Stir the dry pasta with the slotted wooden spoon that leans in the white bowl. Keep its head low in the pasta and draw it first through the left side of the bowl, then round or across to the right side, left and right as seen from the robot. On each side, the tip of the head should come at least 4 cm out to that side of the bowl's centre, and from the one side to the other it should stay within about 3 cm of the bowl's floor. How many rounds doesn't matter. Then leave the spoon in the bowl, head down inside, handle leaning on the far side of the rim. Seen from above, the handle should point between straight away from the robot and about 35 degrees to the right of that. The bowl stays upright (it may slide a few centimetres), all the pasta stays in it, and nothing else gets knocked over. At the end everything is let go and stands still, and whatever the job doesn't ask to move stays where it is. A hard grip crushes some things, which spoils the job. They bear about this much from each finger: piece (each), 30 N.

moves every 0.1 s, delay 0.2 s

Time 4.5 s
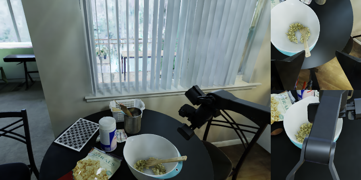C524 R568623408486591539575484564070

R493509500498497497492
R491511500497496496500
R491511499497496496500
R491511499497496496500
R491511499497495496500
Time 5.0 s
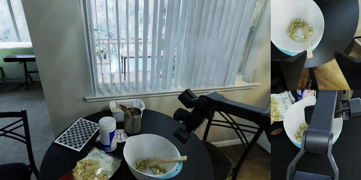C524 R563629407489593534570483569063

R494508500498496498500
R494507500499497498495
R493510499498497497495
R492512499498496496500
R493512499498496496500
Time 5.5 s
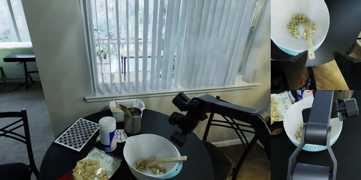C524 R560634407492595529565482574057

R492512499498496496500
R493511499497496497500
R493509499497496497500
R495508499498497498500
R495509499499498498500
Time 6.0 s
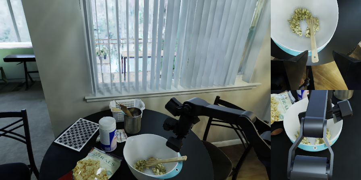C524 R557640406497597525559482579056

R496508499499498498500
R496507499499498498500
R497506500499498498500
R497506500
R497505500499498499500
